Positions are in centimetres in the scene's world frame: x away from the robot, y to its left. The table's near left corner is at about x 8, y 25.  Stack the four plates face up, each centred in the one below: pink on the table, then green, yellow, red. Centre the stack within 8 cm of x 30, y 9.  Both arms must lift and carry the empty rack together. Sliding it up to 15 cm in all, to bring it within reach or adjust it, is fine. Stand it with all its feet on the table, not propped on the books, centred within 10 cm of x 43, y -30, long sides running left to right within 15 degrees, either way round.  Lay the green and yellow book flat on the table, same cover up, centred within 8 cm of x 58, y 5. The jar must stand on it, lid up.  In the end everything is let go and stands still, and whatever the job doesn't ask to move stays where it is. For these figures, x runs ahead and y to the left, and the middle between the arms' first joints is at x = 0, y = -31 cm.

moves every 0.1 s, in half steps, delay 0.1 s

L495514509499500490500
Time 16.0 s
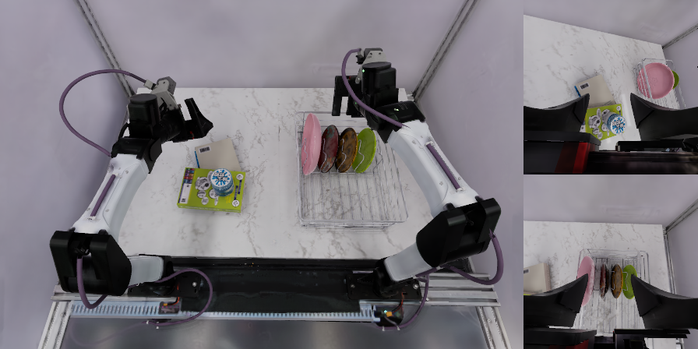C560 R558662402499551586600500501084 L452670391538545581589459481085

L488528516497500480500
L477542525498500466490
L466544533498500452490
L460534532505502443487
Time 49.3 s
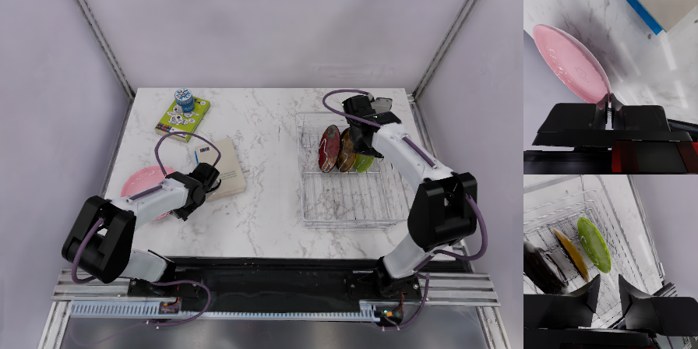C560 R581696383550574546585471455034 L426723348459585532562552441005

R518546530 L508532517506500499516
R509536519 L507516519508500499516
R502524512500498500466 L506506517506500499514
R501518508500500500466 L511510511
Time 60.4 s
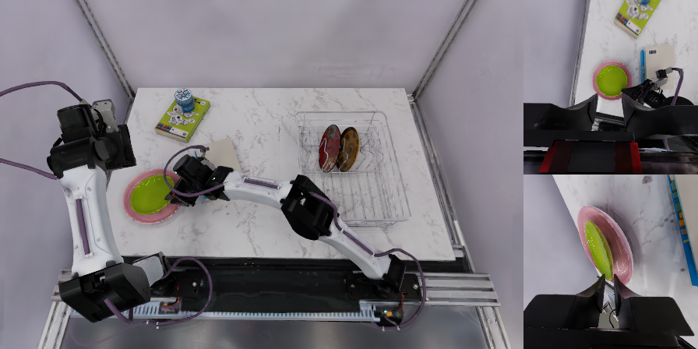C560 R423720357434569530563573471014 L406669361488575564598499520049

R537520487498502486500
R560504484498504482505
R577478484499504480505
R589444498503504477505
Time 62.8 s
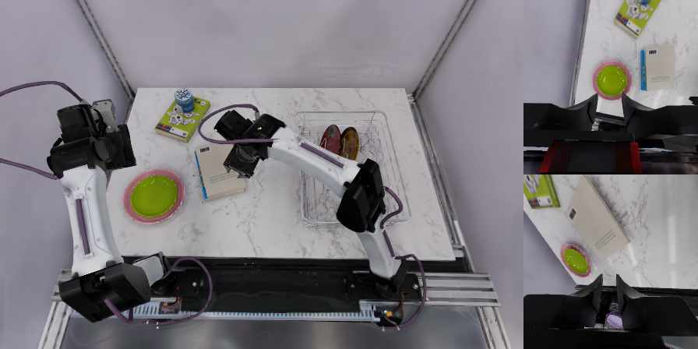C560 R477693365479591537586535463024 L406669361488575565598499520049

R619488498497506460500
R623484498499506460500
R625482498499506460500
R637478498498506456500
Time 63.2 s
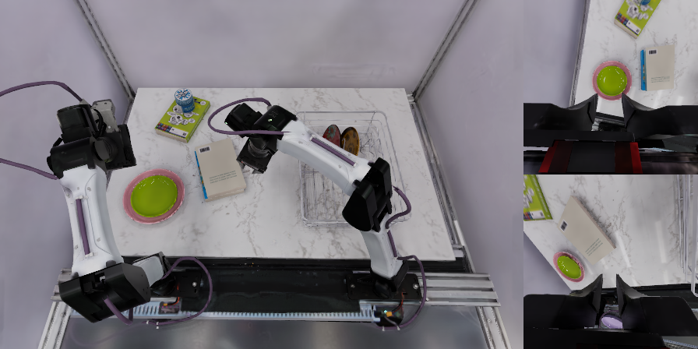C560 R488690367490592538588526460024 L406669361488575565598499520049

R649476500498506456505
R653478500498506454505
R655480498498506452500
R625494487494502456500
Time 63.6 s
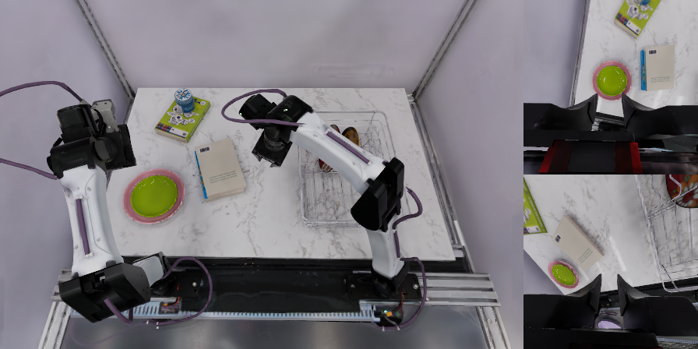C560 R501684370499592540588520456028 L406669361488575565598499520049

R627504485492502455500
R631512487492500453500
R646510489491502451500
R625506487492500457500
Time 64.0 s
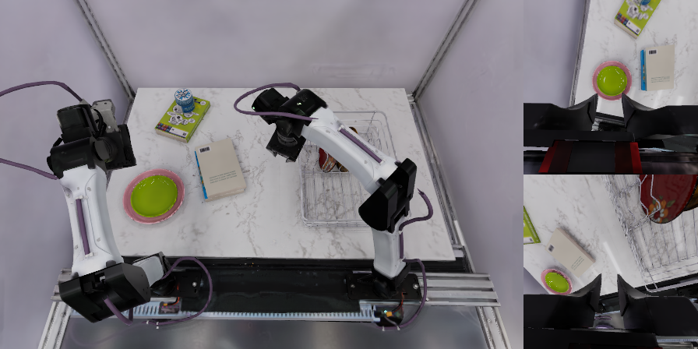C560 R513682372509591542588513455029 L406669361488575565598499520049

R626504489494498456500
R628508489494496454500
R640514492494496452500
R648514503498496452500
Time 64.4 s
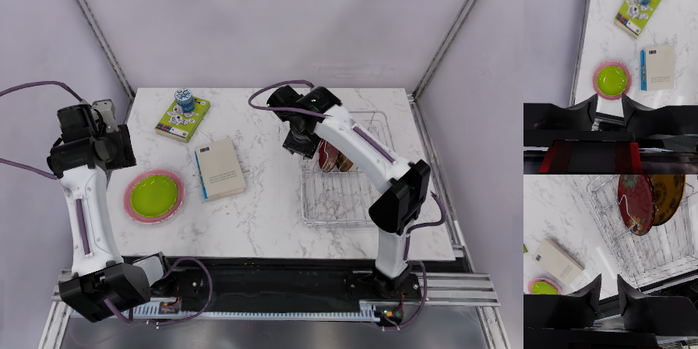C560 R525681373518589542589504454029 L406669361488575565598499520049

R644514507500494454500
R638514510500492456500
R633518513500490456500
R629522513500490458500
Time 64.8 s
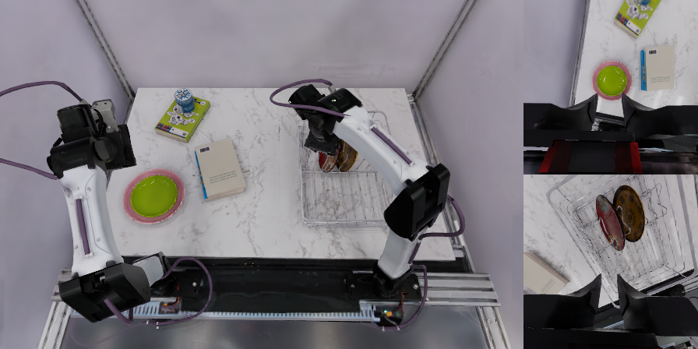C560 R541682376528585545589495454029 L406669361488575565598499520049

R620524510498490458500
R598520505497492464500
R579526504496494468500
R567534501494494473500
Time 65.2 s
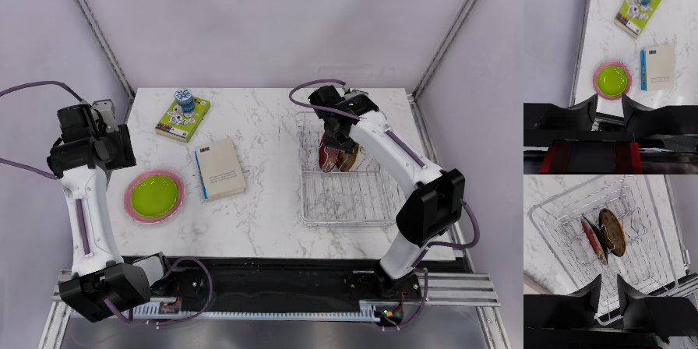C560 R554684380535580549589489456029 L406669361488575565598499520049

R562542496493496475500
R560538494491498475500
R554530493493500477500
R549526489491500479500
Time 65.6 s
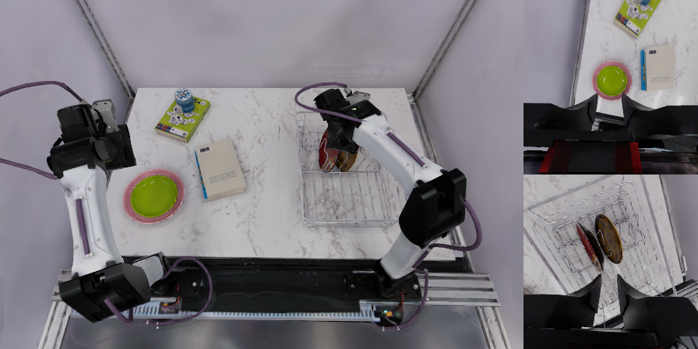C560 R558689383536578551590486458029 L406669361488575565598499520049

R549528486491500479500
R550528483489500479500
R550528481489500479500
R548526482489502479500
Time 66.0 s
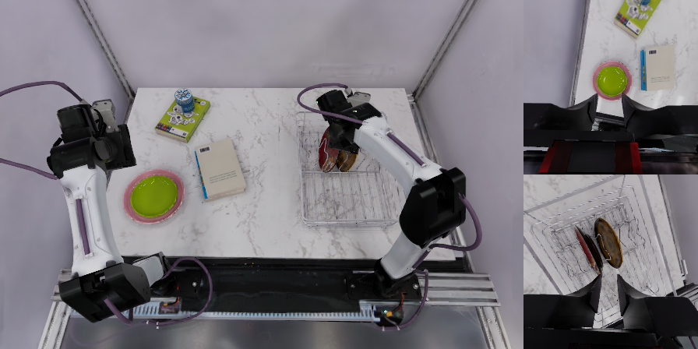C560 R559691384537577552590485458029 L406669361488575565598499520049

R544522478489502481500
R541518474489502481500
R541516472487502481500
R540516470487502481500
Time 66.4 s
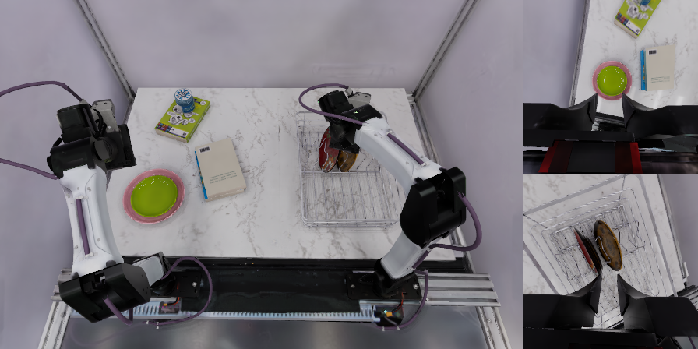C560 R560692385537577553590486459029 L406669361488575565598499520049

R540514470487502481500
R538514471487502481500
R535512473488502483500
R525510478490502487500
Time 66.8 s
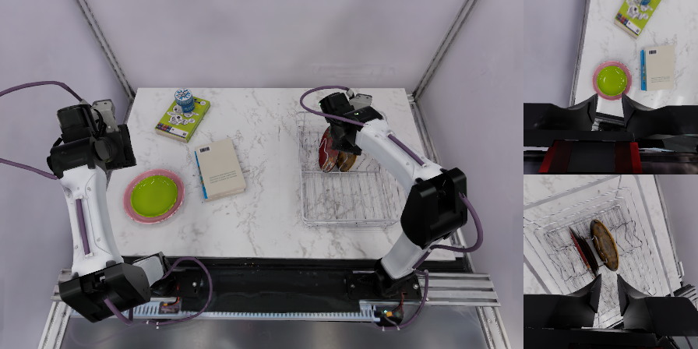C560 R563693384539576552589482459029 L406669361488575565598499520049

R516506484493502491500
R509504489495500495500
R501502496
R498500498
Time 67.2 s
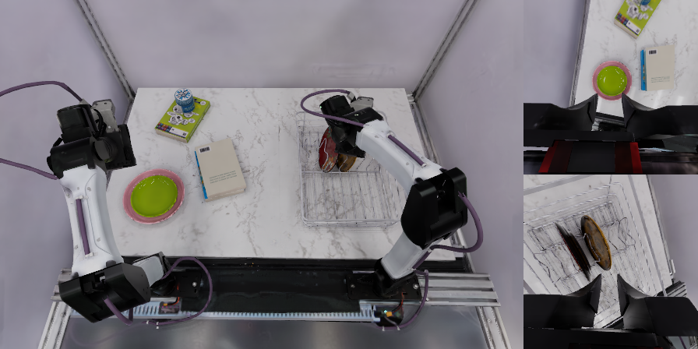C560 R565694382544576549588476459029 L406669361488575565598499520049

hold
hold
R496500501
R496500501
hold
R496500503
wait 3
R506508515500496500500
R514518528499490496500
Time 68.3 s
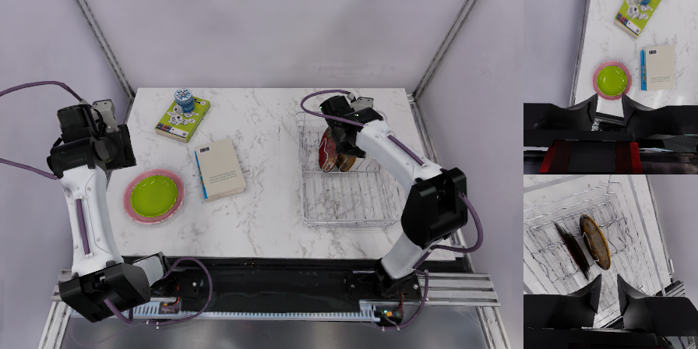C560 R566694382544576548588475459029 L406669361488575565598499520049

R522534542499490496500
R529552549500492498500
R518546542
R504538532
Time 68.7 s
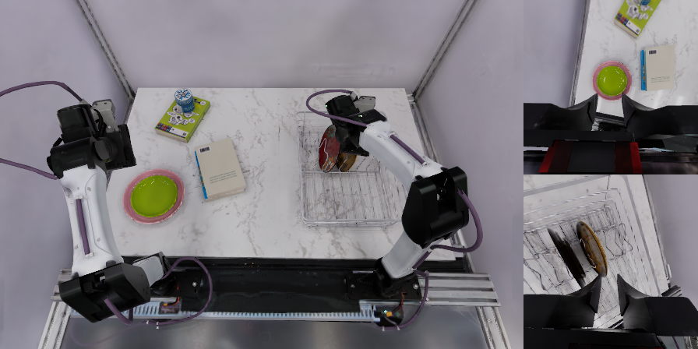C560 R570696385545574550588473461029 L406669361488575565598499520049

R491526521499494504471
R488518516499494504471
R489520511499496504482
R495520509
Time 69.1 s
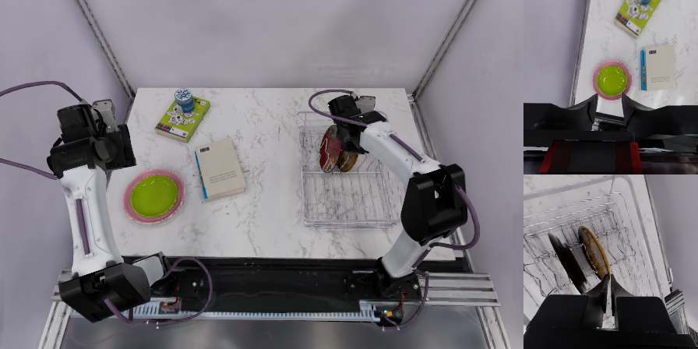C560 R571698387544574551589474462003 L406669361488575565598499520049

R495518509
R495518509
R495518507
R495518505
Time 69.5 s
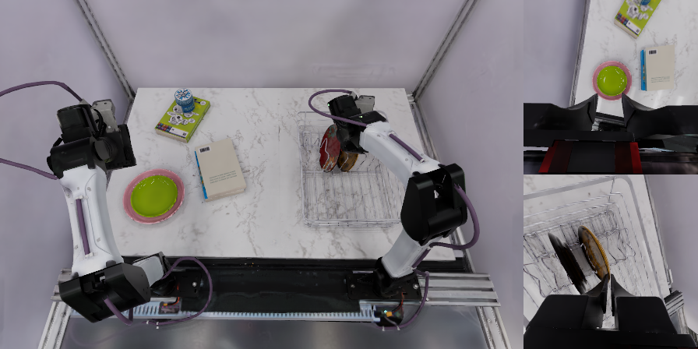C560 R571698388544573552589473463003 L406669361488575565598499520049

R499500504
R503482506
R509450509
R517420510
R525384505
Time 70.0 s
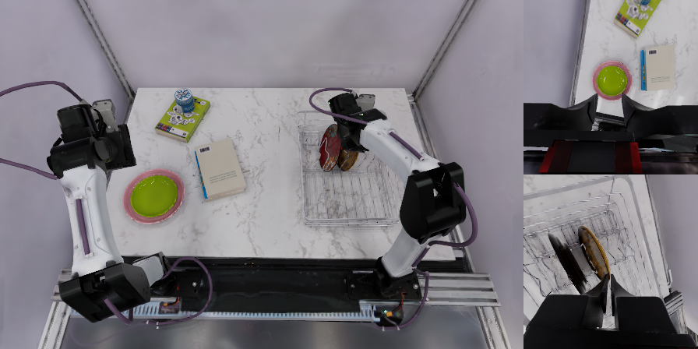C560 R571697389543575550589473463003 L406669361488575565598499520049

R530356500506502501497
R533342492508502499497
R534344481
R533342473504500499497
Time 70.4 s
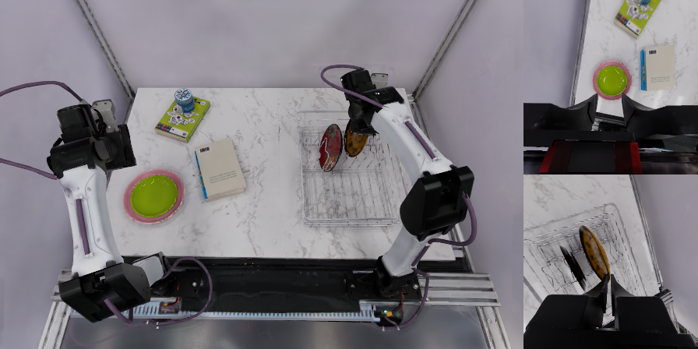C560 R575679392543574552589475462003 L406669361488575565598499520049

R530346470502500500497
R494370454503500508497
R458392441504496516497
R429432433503494520497
